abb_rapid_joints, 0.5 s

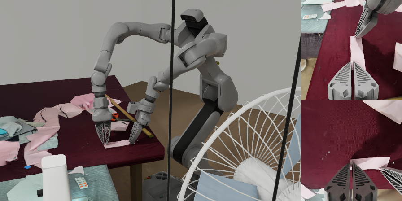R joints 53 -16 -135 -77 -96 34 -27, 563 -32 25, 7 25 -97, -96 27 0, 8. L joints -49 32 135 -131 -135 -11 57, 436 32 20, 41 -11 -91, -27 -96 0, 8. Base. Camera 1246 1400 828, -53 -78 -34, -83 56 0
T_ROB_R: MoveAbsJ [53.2,-16.4,-134.8,-77.2,-96.1,33.5,-26.7], vmax, fine, tool0;
T_ROB_R: g_MoveTo 7.8;
T_ROB_L: MoveAbsJ [-49.3,32.3,134.5,-130.6,-135.4,-11.2,57.2], vmax, fine, tool0;
T_ROB_L: g_MoveTo 7.8;
Set_base [0.0,0.0,0.0];

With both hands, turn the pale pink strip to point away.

T_ROB_R: MoveAbsJ [53.0,-16.3,-135.0,-77.0,-96.3,33.3,-26.9], vmax, fine, tool0;
T_ROB_R: g_MoveTo 4.6;
T_ROB_L: MoveAbsJ [-49.3,32.2,134.7,-130.6,-135.5,-11.7,57.2], vmax, fine, tool0;
T_ROB_L: g_MoveTo 3.7;
Set_base [-0.1,-0.1,0.0];
